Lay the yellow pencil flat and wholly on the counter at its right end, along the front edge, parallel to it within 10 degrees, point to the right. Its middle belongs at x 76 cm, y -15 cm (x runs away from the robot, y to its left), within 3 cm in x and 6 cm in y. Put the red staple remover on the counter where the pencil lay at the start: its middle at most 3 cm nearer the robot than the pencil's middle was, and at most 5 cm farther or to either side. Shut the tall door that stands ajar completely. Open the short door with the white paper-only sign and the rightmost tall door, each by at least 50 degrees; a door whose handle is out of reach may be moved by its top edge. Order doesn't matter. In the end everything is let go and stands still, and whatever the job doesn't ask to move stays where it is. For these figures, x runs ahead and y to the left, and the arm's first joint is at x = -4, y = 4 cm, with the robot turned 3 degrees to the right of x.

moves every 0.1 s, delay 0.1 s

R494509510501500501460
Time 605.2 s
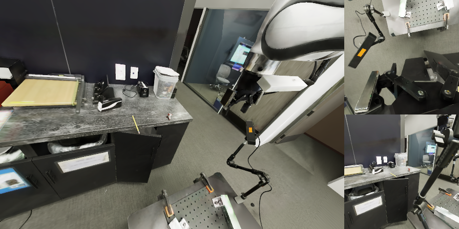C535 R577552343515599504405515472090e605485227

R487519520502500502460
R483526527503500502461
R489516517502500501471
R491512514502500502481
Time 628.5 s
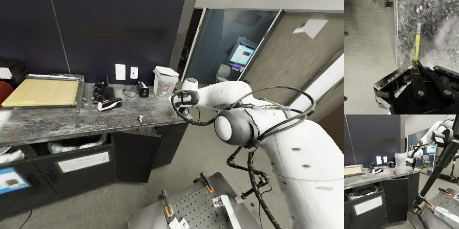C535 R549636442506596526455480587007e571538314

R500507501
R499508501
R499505501
R499502501501501501515
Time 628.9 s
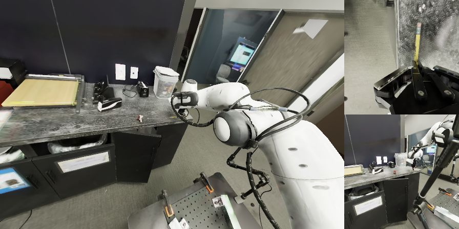C535 R550639442506597525455480587007e571540315

R499500501501501501515
R500501500500500500515
R500500499500500500506
hold
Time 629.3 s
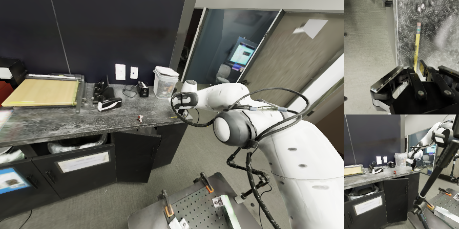C535 R549639443506596526456479587022e571540315

hold
hold
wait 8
R499481496
R499462491
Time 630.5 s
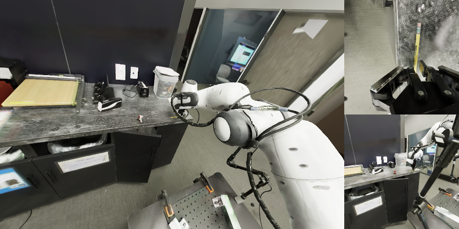C535 R549638443506596526456479587022e571538314

R491463480500499501478
R485481473501498502478
R488500482502498502482
R488504483503498503491
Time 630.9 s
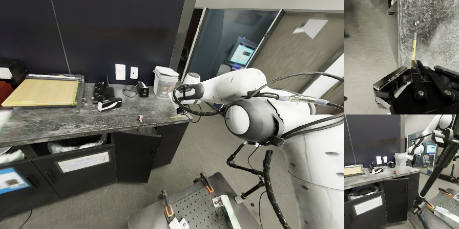C535 R544626435503596528455477586004e570525307

R485503479502498504500
R476505471503497505500
R486503483502498502500
R490503485502499502500
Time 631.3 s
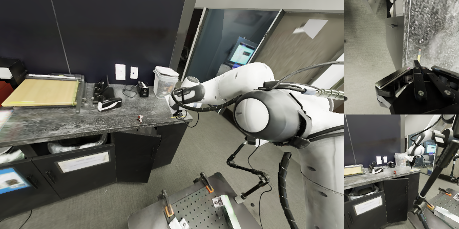C535 R537628426497595531453471583000e569519302

R486504481502498503500
R477505471503497505500
R486503482502498503500
R490502486502499503500
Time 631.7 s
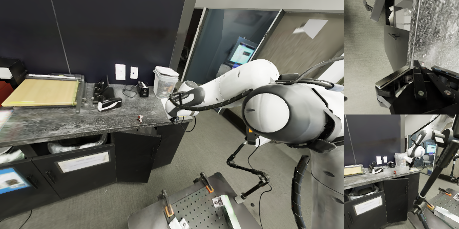C535 R530630417492594534452467581000e569514298

R485504482502498503500
R477506471503497505500
R488503483502498503500
R490502486502498503500
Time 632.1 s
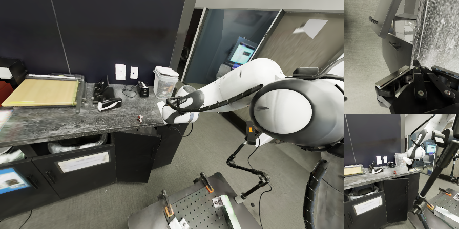C535 R522631409486592537451461578000e568511295

R485503482502498503500
R476506471503497504500
R488504483502499503500
R490502487502499503500
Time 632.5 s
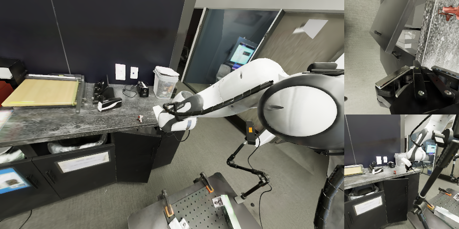C535 R515633400481590539450457575000e567509292

R486503482502498503500
R476506471503497504500
R487504483502499503500
R491504488502499503500
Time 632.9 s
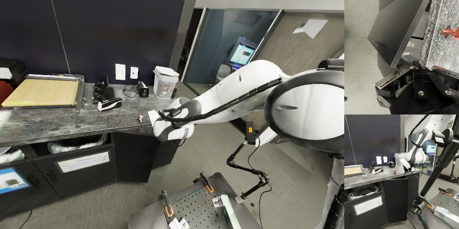C535 R508634391475588541449452572000e566508291

R486507484502498504500
R480510476503497505500
R482517480503498503500
R485521486502499502500
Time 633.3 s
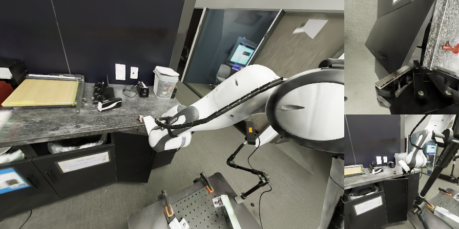C535 R501637383469585543450447568000e565509291

R485520488501499502500
R487523491
R492528496
R490531496
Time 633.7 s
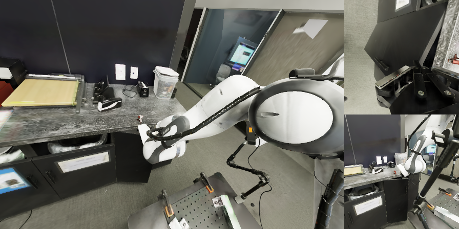C535 R495647377466584544450445567000e561515294

R489533497
R491533500
R493532502
R495531510503502501500
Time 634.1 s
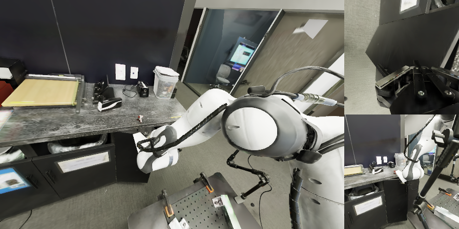C535 R491660374466584543450445567000e555525298

R496529516504503502500
R499521520504503502500
R499511518502503501500
R499500514
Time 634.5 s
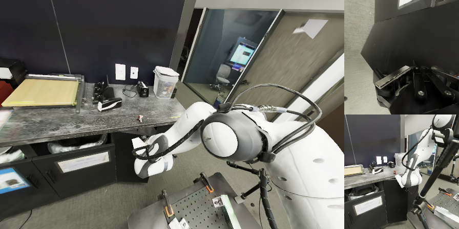C535 R490670379466580548454441566000e551537302

R500501511
R501502510
R501503511
R501502515502500501500
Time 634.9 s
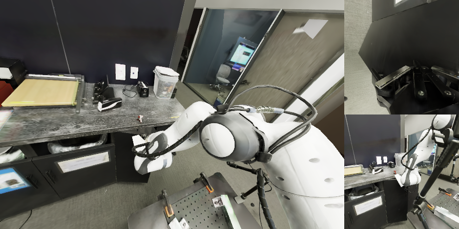C535 R489670383466580549454441566000e552538303

R501502518503500502500
R499502522504499503500
R498502525504499502500
R497501528505499503500
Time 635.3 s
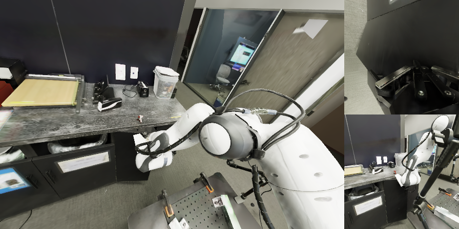C535 R488670388463578551455437564000e554542306

R496500526505499503500
R498501517503499502500
R499501512502499501500
R498501510502499501500
